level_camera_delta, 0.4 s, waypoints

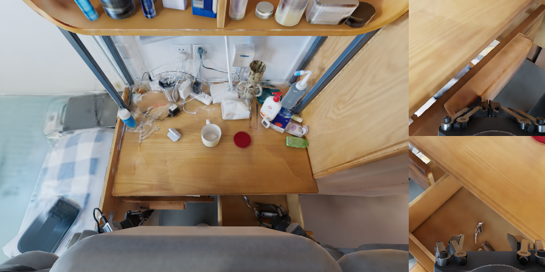R 237 804 7, -22 87 43, 75 -13 65, 69. L -222 879 7, 50 77 40, 64 -2 -77, 4. Camera 834, 0 93 38, 100 0 0

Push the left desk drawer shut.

R500500500500500500501 L502498537501500500501
